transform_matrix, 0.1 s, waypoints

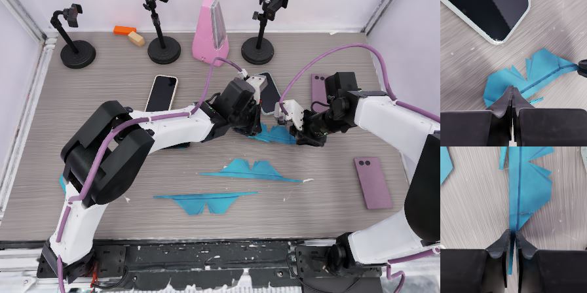R 315 -246 35, 13 45 -88, 98 -19 5, 8. L 361 -135 21, 38 -65 -66, -50 -74 44, 0. Camera 15 -13 709, 38 -1 -92, 0 -100 1
right matrix: 0.147 0.980 0.134 0.315 0.869 -0.193 0.455 -0.246 0.472 0.049 -0.880 0.035; gripper: 0.008
left matrix: 0.780 -0.499 0.378 0.361 -0.161 -0.744 -0.649 -0.135 0.605 0.445 -0.660 0.021; gripper: 0.000

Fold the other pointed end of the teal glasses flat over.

right matrix: 0.172 0.973 0.156 0.317 0.870 -0.225 0.438 -0.250 0.461 0.061 -0.885 0.047; gripper: 0.036
left matrix: 0.789 -0.487 0.375 0.357 -0.171 -0.760 -0.628 -0.129 0.590 0.431 -0.682 0.015
